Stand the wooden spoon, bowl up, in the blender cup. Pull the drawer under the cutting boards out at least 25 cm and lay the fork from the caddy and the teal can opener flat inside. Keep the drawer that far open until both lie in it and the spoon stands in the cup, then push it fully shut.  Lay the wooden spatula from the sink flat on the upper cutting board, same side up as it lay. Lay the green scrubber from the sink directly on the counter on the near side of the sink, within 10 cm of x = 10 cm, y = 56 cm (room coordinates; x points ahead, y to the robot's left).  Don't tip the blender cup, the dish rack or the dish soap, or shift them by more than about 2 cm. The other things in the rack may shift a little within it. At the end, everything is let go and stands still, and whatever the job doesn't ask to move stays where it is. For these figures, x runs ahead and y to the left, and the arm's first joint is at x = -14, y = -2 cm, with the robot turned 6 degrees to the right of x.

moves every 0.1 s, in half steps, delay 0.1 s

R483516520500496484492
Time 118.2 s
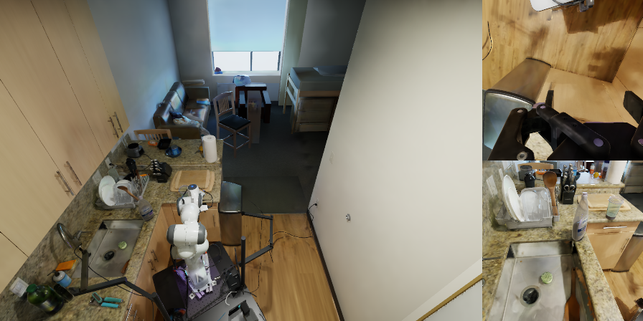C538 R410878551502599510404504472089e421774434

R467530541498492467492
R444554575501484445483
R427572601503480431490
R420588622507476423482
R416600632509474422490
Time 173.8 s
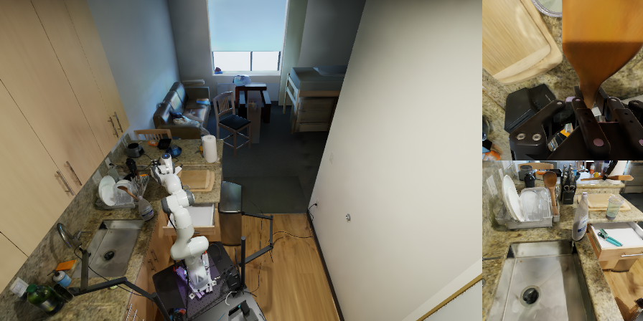C538 R333851632476593526459515410024e394786503

R586596651511450505490
R585604649513452507490
R583616640512456509490
R580624633512458511490
R575636622511462515490
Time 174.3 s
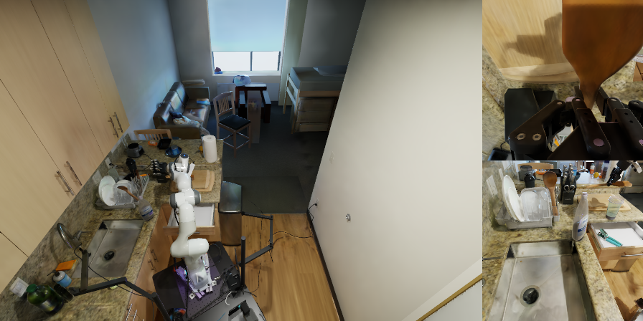C538 R352869655465591524488521403024e400802521

R570644614510466517490
R559644595510474517490
R549642578510482517490
R531622557509490515490
R520602544508494510490
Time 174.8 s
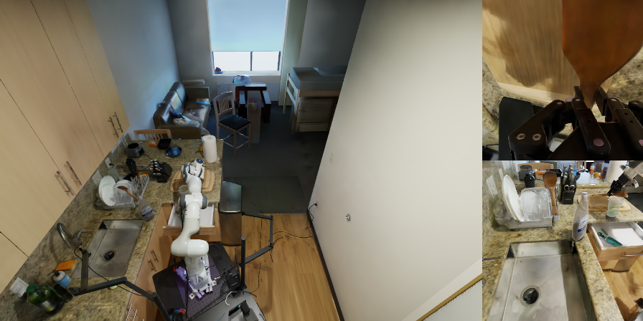C538 R365894668453586521503525403024e408824534

R510572533506498508490
R503554530507500504490
R500538525505502503490
R501532521506504501490
R501526519
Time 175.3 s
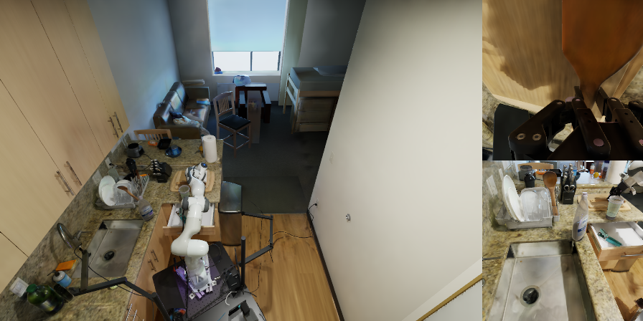C538 R367902671450584522504527404024e409834537

R501524515e488528505
R501522513
R503522511e488526505
R503524511
R501524511e488526505
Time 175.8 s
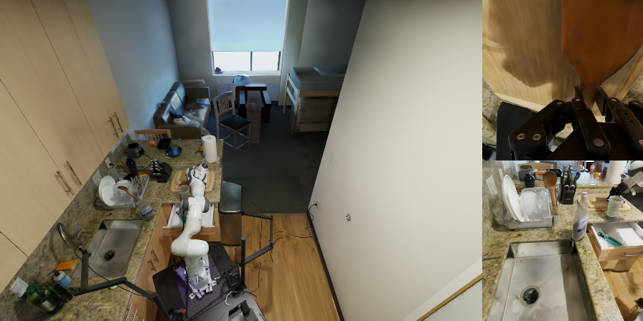C538 R367903672448583523503528404024e409835537

R500520510501502496522
R498516508500502498522
R500508506500502498522
R503502505498502500513
R504500501
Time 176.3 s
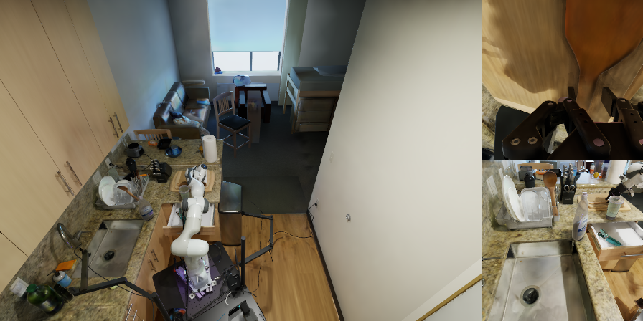C538 R366906673450583524503530405046e408837538

R504498499
R503502495
R502502492
R500502492e500492498
R501500494e500490498
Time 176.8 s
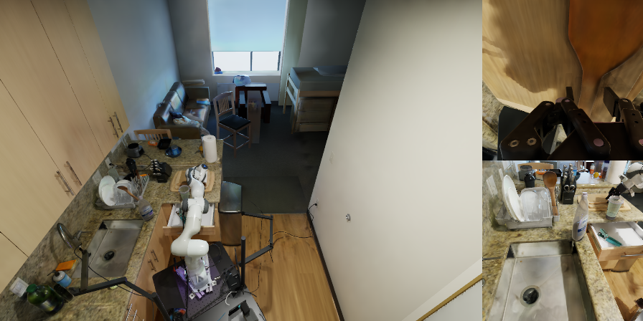C538 R366905674449583524502529404045e408839538

R501500496
Re500488498
hold
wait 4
R497466497
R493434496
